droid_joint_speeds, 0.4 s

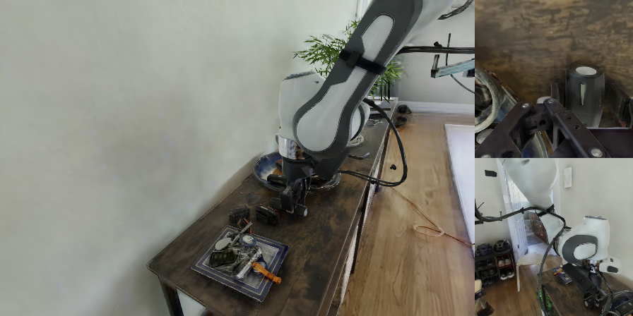R joints -14 35 5 -120 -6 155 -3, 567 -85 18, 0 0 -100, 4 100 0, 54. Camera 371 422 437, 54 -73 -43, -82 -56 -8

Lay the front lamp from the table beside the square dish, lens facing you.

[0.00, 0.00, 0.00, 0.00, 0.00, 0.00, 0.00, 0.84]
